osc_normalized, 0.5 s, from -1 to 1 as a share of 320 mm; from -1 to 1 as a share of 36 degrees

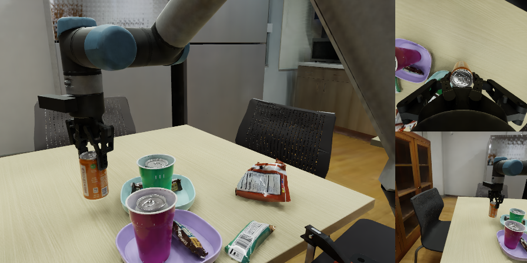R 644 167 136, 0 -1 -100, 97 26 0, 54. Camera 17 401 389, 72 -63 -28, -66 -75 0

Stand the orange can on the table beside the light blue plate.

[0.001, 0.002, -0.093, 0.000, 0.000, 0.000, 0.67]
